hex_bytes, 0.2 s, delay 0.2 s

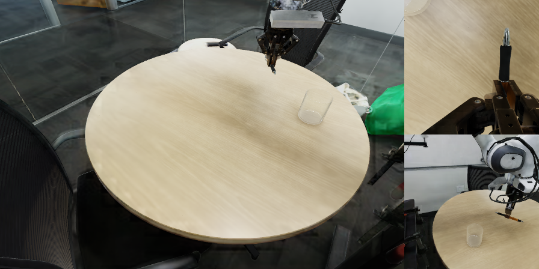R 234 373 720, -1 100 -1, -100 -1 0, 11. Camera 512, 1 70 71, 100 -1 0

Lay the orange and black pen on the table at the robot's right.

7127738457F9802908FFE
